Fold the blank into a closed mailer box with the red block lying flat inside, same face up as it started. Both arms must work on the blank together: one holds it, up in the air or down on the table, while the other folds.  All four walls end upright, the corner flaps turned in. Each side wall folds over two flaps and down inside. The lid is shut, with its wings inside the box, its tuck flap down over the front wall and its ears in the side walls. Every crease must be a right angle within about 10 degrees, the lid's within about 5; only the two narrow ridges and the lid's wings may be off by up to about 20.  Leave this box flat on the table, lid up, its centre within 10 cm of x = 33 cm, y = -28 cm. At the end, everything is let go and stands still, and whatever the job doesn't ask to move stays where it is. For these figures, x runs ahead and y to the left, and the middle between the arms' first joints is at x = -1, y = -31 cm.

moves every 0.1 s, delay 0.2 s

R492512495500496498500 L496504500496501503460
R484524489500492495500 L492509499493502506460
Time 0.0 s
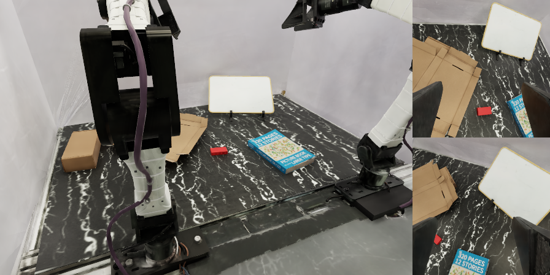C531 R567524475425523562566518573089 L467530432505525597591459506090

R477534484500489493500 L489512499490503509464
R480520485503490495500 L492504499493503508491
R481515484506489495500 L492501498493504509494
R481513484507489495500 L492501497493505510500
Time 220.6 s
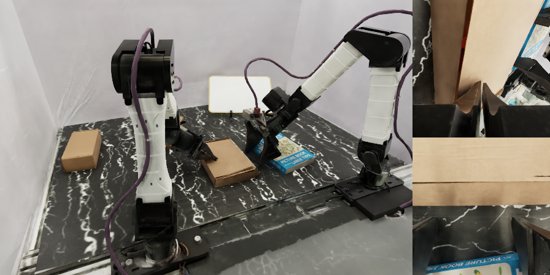C531 R537623425425558468466507594087 L505618416564567537551426544000

R495492510504500503500 L466486500513503501500
R495492510504500503500 L472486504513502501500
R495492510504500503500 L481492508513503502500
R495492510504500503500 L489495513514503501500
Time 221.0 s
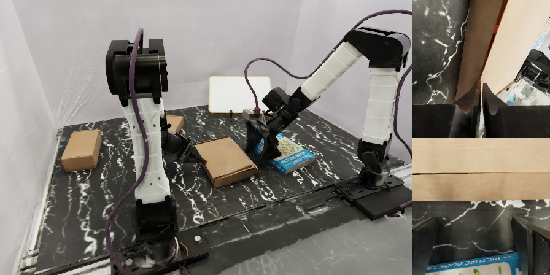C531 R537623425425558468465506594087 L496619411565567536550426545000

R495491510504500503500 L491497517514503500500
R495492509504500503500 L492495518514501500500
R495492509504500503500 L493491524516501500500
R495492507504500503500 L495488528518500500500
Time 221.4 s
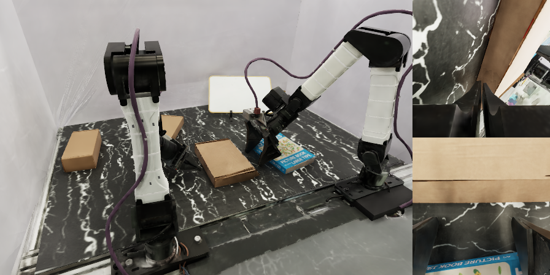C531 R537623425425558469466506594087 L494623407565568533552428546000

R495493504503499503500 L496488530518500500500
R495493502502499503500 L497488529517500500500
R496494501502499503500 L498485530516500500500
R496494500501499503500 L501483531516500500500
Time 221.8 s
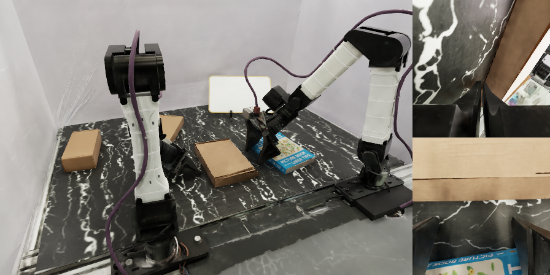C531 R537622427425559471467504594087 L494625407565568533552428545000

R497495500 L502482530516500500500
R497495500 L501481529515500499500
R497495500 L499481528515499499500
R498496499 L497481527514499499500
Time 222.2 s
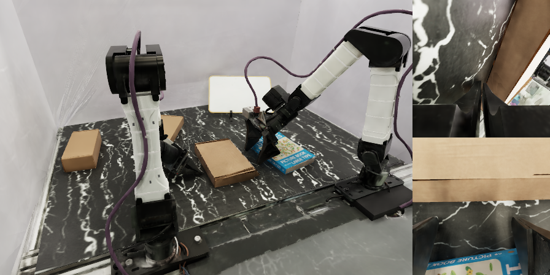C531 R537622427424558471467504594087 L495626408565568533553428544000

R498496499 L497481527514499499500
R499497498 L497481527514499499500
R500499497 L497481525514500499500
R500500498 L498482523513500499500
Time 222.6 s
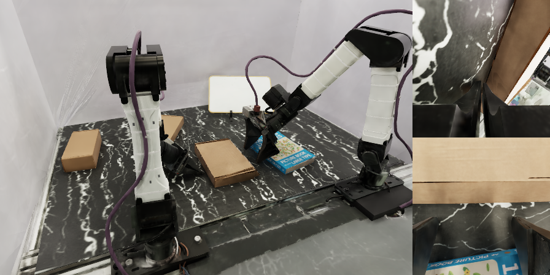C531 R536621428423557471466502594087 L495626409565568534553427544000

R500501498 L498483520511501499500
R501501498 L499485516509501499500
R501501499 L499488510507501500500
R501501499 L500493503503500500500
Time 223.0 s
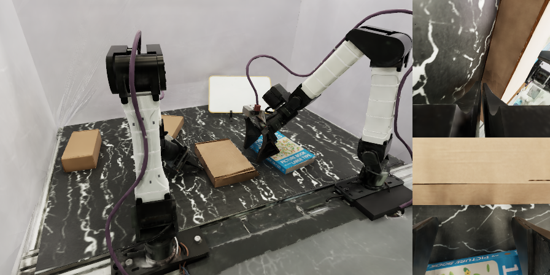C531 R536620427423557471466502594087 L495624413565565540552424539000

R501502499 L500498499
R501502499 L500502497
R501502499 L500504497
L500504497
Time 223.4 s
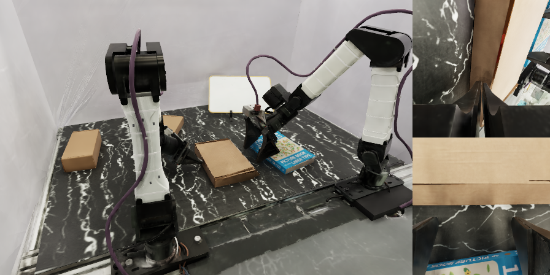C531 R536620427423557471466502594087 L495621416565562543552422534000

L500504497
L500504497
R501502499 L500504497
L500504497
L500504497
L500504497
R496502497 L500504497
R491503496 L500503497
R487504495 L500503497
R486505494 L500503497
R486506495 L500503498
R487505498500502497500 L500503498
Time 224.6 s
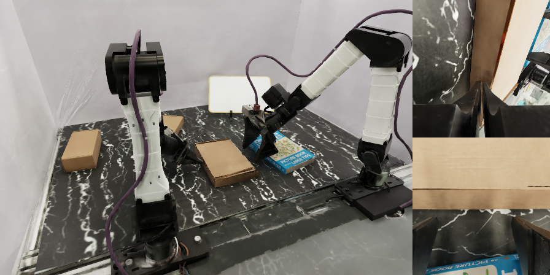C531 R534620427422556470465501594087 L495621415565563543552422534000

R487504501500503497500 L500503498
R487502502501503498500 L500503498
R488501504501503498500 L499502499
R488501504501503499500
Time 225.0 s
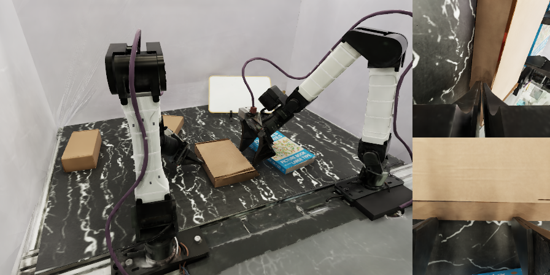C531 R532621424423556469464503593087 L495621415565563542552422535000

R487501504501503499500
R488501504
R489501504
R490500505
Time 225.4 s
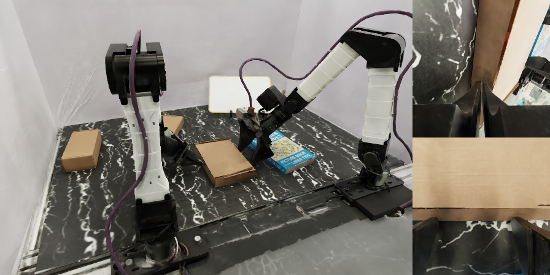C531 R530621423423556469464503593087 L495621415565563542552422535000

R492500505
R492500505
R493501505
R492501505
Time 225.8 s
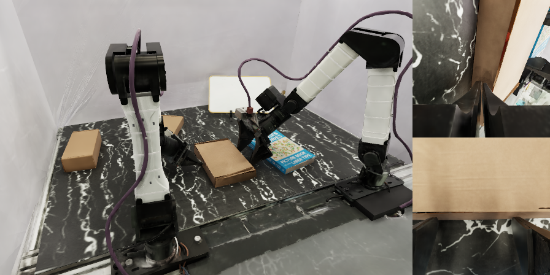C531 R529621423423556469465503594087 L495621415565563542552422536000

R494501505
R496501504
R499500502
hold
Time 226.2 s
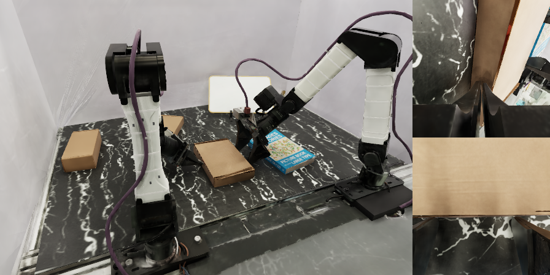C531 R528621424423557471466502594087 L495621415565563542552422536000

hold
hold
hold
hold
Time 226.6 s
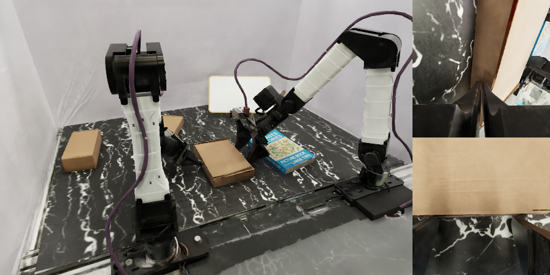C531 R527621425423557472467502594087 L495621415565563542552422536000

hold
R507495502 L492496498
R514491504 L485493495
R525476508 L467480489501501500530
R535461511 L452466486503501500530
R537454511 L453459487505503500540
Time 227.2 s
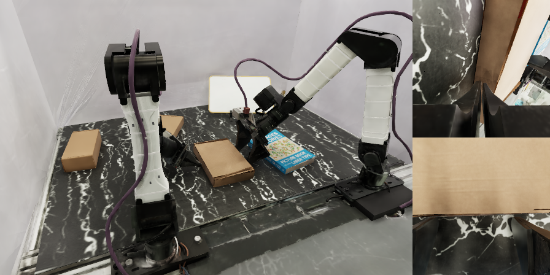C531 R528621425424558472467503594087 L492622413565564541552424538002

R531458506500497501500 L465459487506505499540
R526470498498495500500 L482466485505507498536
R524482493496495498500 L491472486504507497520
R522486493495496498500 L493475489504505497500
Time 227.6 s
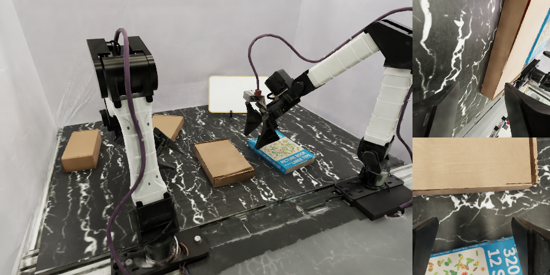C531 R536608431421557476469498595087 L476615411561566543552425541059

R518487494496497499500 L493477495505504497500
R514485494497497501500 L495479498506503497520
R512485495498497502500 L497480500506503498520
R511485496498497502500 L498482501506502498514
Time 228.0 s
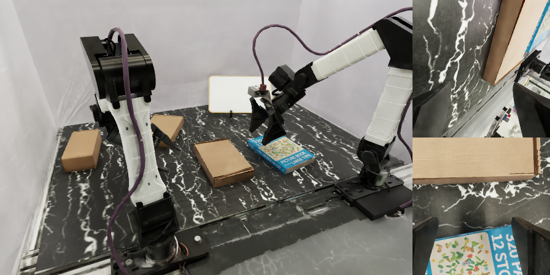C531 R540605431424559473468501595087 L473612407563566540553425540072

R510485497498498502500 L497482502506502498500
R510484497498498502500 L496482503506502498500
R510485497499498502500 L495482503506501498500
R508487497499498503500 L497483504506501498500
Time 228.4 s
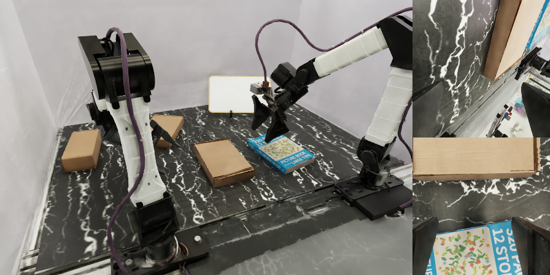C531 R542603431424559473467502594087 L472611406564566540553425539089

R507489496499498503500 L500485503505501498500
R505491496498498503500 L501486504506501498500
R505492496498498502500 L501486505506501498500
R505492496498498502500 L500486506506501498500
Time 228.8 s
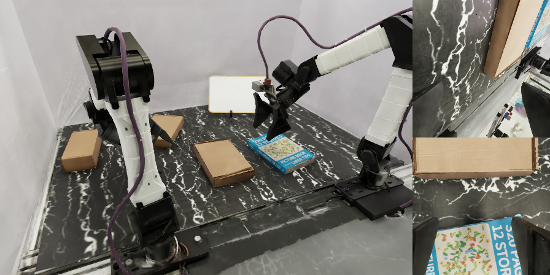C531 R543601431424559473467502594087 L471610405564566540553425539089

R504492497498499503500 L500486506506501498500
R504494497 L500487505506501498500
R502495497 L500490503504500499500
R501499497 L501493501
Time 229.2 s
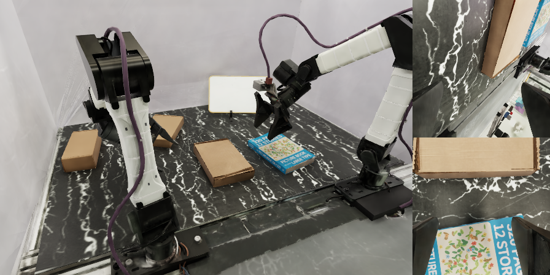C531 R544600431424558472467502594087 L471609406565564541553423537089

R501502497 L500496501
R501503498
R501504499
R501504499
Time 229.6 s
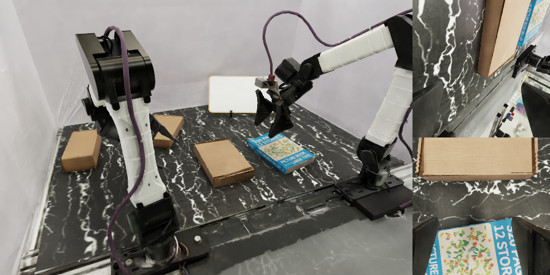C531 R544598431423556471466502594087 L471607407566562543552422534089

R501504499
R501504499
R501504499
R501503499
R501503500
R500502500
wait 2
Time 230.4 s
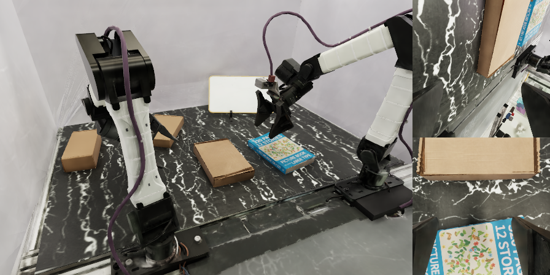C531 R544599430423556470466502594087 L471606407566562543552422534089

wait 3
L502501505499496500500
L504501510499491500500
L506501513500488500500
L507502512501487501500
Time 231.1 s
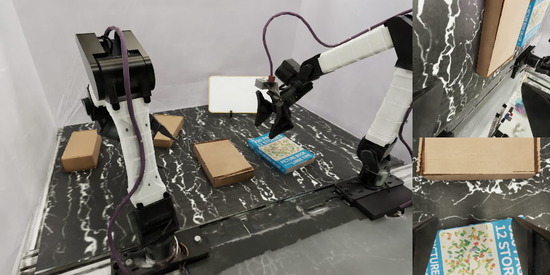C531 R544599430423556470466502594087 L471606407565562543551422536089

L508502512501489501500
L506502513501490502500
L505504512501490502500
L505505511501490503500
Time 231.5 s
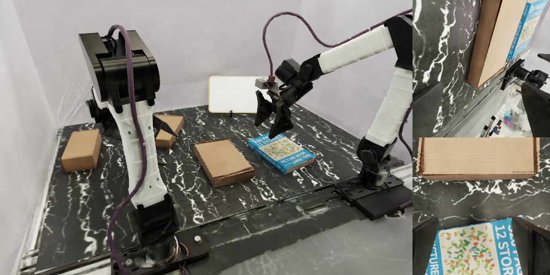C531 R544599430423556470466502594087 L472606410561562550545421542089

L504505509501491503500
L502504507501494503500
L501504505501496503500
L501505502501498503500
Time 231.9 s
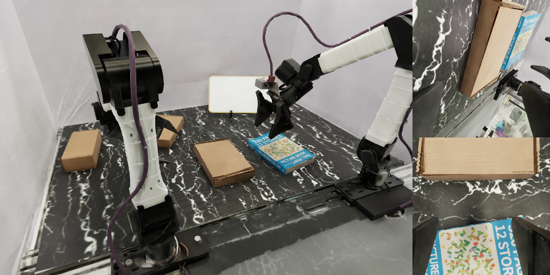C531 R544599430423556471466502594087 L474606413556562555541421546089

L502505500501499503500
L503505498501500503500
L503504498501501503500
L501502500
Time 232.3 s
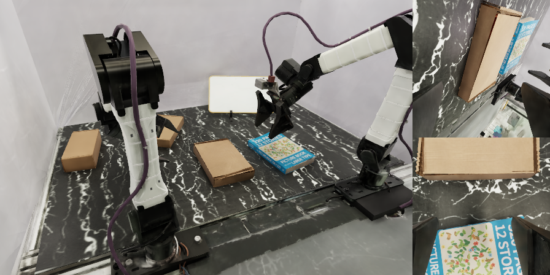C531 R544599431423556471466502594087 L473606414554562557540422547089

hold
hold
hold
hold
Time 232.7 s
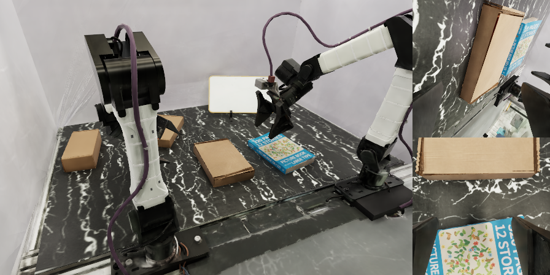C531 R544599431423556471466502594087 L474607414553563557542422547089

hold
hold
hold
hold
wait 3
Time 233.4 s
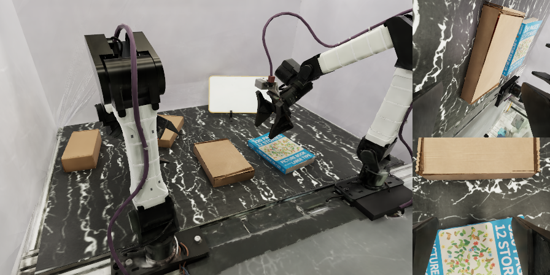C531 R544599431423557471466502594087 L474607414553563557542422546089

hold
hold
hold
hold
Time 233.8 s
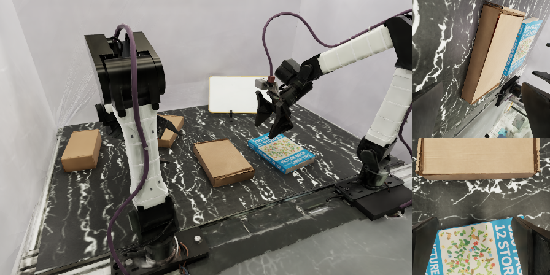C531 R544599431423557471466502594087 L474607414553563557543422546089

done
